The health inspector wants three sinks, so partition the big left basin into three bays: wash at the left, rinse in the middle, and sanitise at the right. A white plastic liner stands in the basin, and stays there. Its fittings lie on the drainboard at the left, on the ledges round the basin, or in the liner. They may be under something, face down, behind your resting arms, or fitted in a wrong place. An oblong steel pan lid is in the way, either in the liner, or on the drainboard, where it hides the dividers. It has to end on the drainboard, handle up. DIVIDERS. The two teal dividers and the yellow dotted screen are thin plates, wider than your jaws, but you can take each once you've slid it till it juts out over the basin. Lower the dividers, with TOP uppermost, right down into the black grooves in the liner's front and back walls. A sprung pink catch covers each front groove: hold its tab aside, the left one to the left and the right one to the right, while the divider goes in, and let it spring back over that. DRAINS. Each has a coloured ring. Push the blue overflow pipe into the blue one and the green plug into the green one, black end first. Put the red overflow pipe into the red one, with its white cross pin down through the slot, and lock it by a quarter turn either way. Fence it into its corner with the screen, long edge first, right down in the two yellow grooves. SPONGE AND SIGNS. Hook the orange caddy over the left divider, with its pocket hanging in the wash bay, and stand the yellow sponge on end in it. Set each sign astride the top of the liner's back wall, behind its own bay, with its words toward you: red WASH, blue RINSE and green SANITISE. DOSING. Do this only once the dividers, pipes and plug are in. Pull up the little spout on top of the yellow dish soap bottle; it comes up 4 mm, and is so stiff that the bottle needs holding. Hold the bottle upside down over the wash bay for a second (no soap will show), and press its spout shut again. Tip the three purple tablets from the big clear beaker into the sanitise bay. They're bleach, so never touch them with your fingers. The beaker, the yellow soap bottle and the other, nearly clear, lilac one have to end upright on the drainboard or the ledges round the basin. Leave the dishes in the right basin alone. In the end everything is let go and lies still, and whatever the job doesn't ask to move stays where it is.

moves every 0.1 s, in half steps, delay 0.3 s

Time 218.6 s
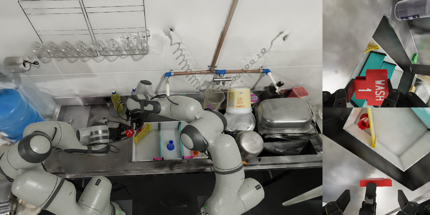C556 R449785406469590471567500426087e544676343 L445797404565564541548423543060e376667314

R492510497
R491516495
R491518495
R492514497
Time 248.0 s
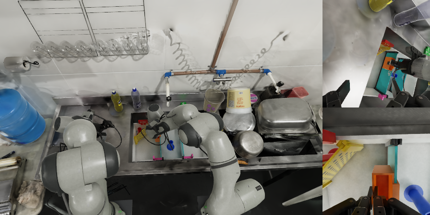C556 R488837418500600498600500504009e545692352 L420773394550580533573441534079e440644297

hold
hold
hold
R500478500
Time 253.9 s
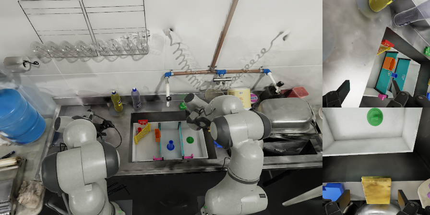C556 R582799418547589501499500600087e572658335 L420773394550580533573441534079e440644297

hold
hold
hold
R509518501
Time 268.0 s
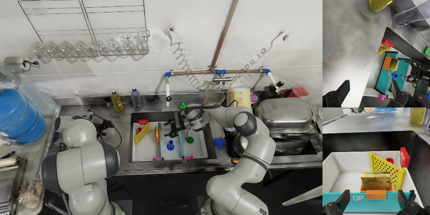C556 R504821417413550496496501600088e608701357 L420773394550580533573441534079e440644297

R567488474500502478500
R537490484498500486500
R535490485501500487500
R552494484499502483500
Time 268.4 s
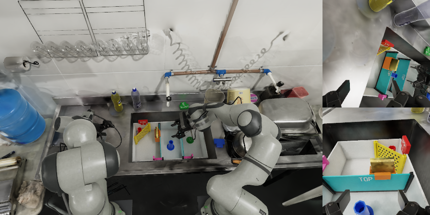C556 R520817412423564497498502600088e607686351 L420773394550580533573441534079e440644297

R572486476500502478500
R541484485501500487500
R537490484499500487500
R551494483499502483500
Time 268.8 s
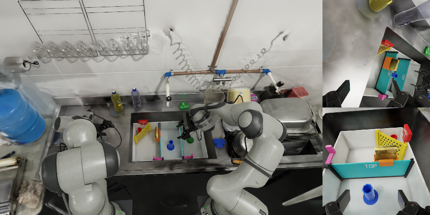C556 R529815409430571498499502600088e605678346 L420773394550580533573441534079e440644297

R571484478499502477500
R539486484500500485500
R535492485498500486500
R552494484499502483500
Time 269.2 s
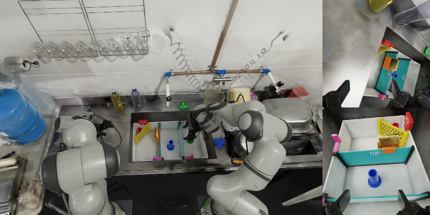C556 R540812406439579499501502600088e602669340 L420773394550580533573441534079e440644297

R571484478501500478500
R539486485501500487500
R537492484498500486500
R552492484498502481500
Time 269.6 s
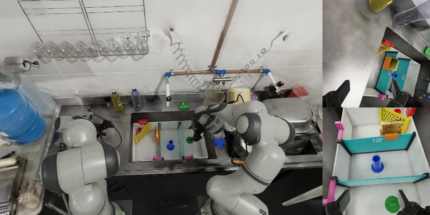C556 R550810402449586499502502600088e597661334 L420773394550580533573441534079e440644297

R571482478499502477500
R538486486501500487500
R538492486499500487500
R554492484499502483500
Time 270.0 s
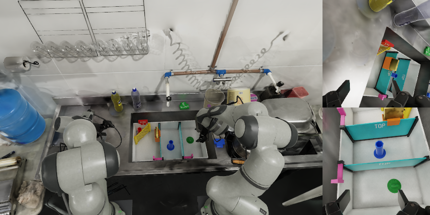C556 R561807399460592499504502600088e593656329 L420773394550580533573441534079e440644297

R571484478499502477500
R538488486500500485500
R536492487500500485500
R555490485501502482500
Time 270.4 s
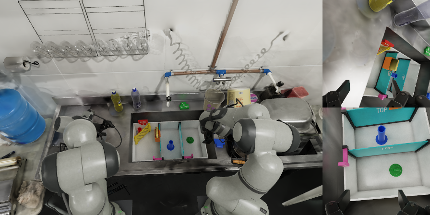C556 R574804394473596500505502600088e589651322 L420773394550580533573441534079e440644297

R568484480500502478500
R539488485499500487500
R527494491500500489500
R531494491500500489500
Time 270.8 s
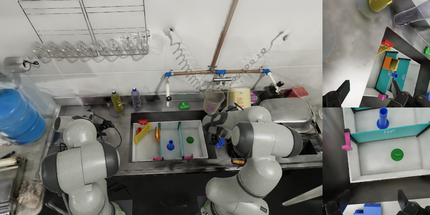C556 R583802391484599500507501600088e586648318 L420773394550580533573441534079e440644297

R535490490499500487500
R525492494501500491500
R518494497501500493500
R516496496
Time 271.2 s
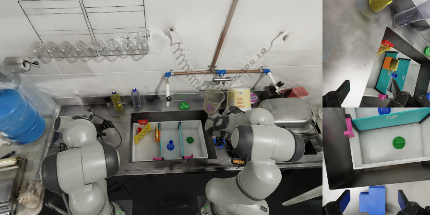C556 R590800389492600499507501600088e585647314 L420773394550580533573441534079e440644297

R512496497499500494500
R513496499
R512498497499500494500
R514496496
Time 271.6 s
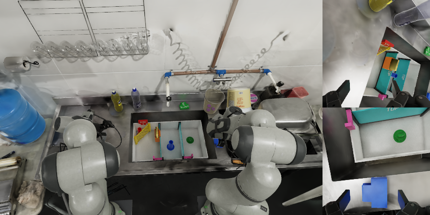C556 R595799387497600500508501600088e585646312 L420773394550580533573441534079e440644297

R508496499
hold
hold
hold
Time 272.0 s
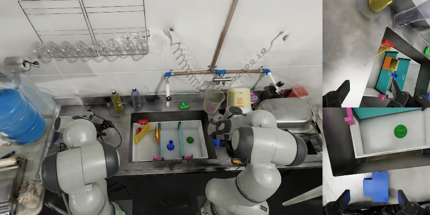C556 R597798386499600499508501600088e585646312 L420773394550580533573441534079e440644297

hold
R501520502
R501538502
R503544503
R502524504
R502512504
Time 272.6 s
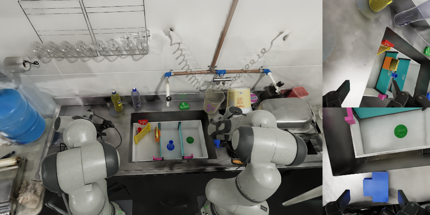C556 R597800386499600499508501600088e585646313 L420773394550580533573441534079e440644297

R499514503
R501520502
R503520503
R501516502
